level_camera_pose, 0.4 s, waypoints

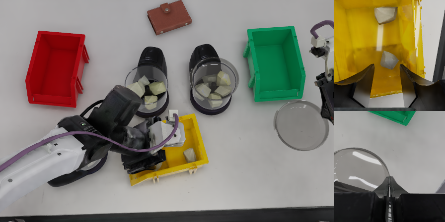R 322 701 269, -17 91 39, 91 -1 41, 3. L -33 810 202, 67 74 0, 12 -11 -99, 44. Camera 868, 0 93 36, 100 0 0
R580675317483591539591499541003 L492703300567574500512489401044

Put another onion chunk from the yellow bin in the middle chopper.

R580675317483591539591499541000 L493710299561579493510483402043
